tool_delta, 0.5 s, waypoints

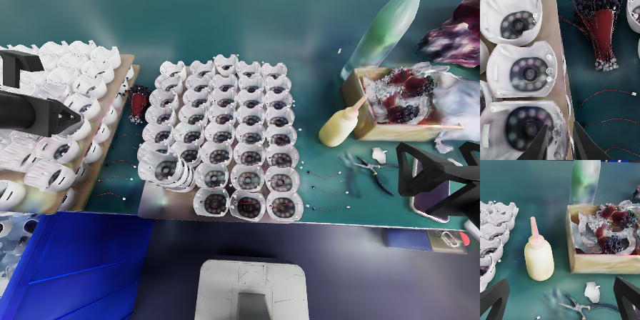R 291 234 115, 3 35 94, 100 -2 -3, 89. L -397 308 245, -1 84 55, 97 13 -19, 21. Camera 424, -2 92 40, 100 2 0

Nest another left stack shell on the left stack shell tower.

R499498499 L507498472499499500501
